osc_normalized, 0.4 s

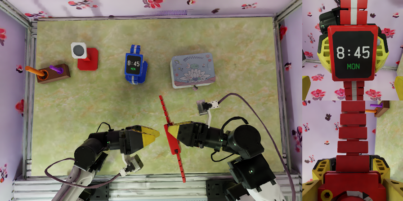R 277 -40 309, 25 95 -17, 3 -19 -98, 66. L 254 12 300, 8 -98 17, 3 -16 -99, 92. Camera 307 20 862, 9 0 -100, -2 -100 0

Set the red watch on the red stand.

[-0.001, 0.003, 0.004, 0.006, -0.004, -0.002, -0.11, -0.002, -0.001, -0.003, 0.000, 0.000, 0.000, -0.99]
